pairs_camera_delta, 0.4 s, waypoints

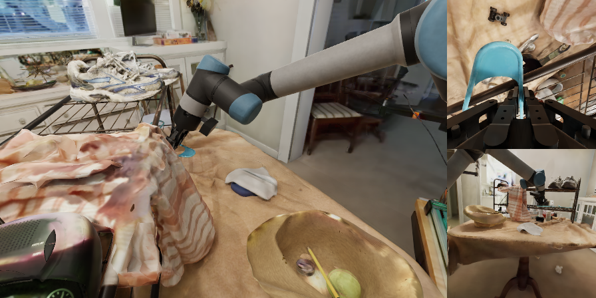R -166 12 655, -51 77 38, -19 33 -92, 6. Camera 523, -2 -85 -52

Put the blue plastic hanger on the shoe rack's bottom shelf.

position x=+13 y=-20 z=-10 grip=+25
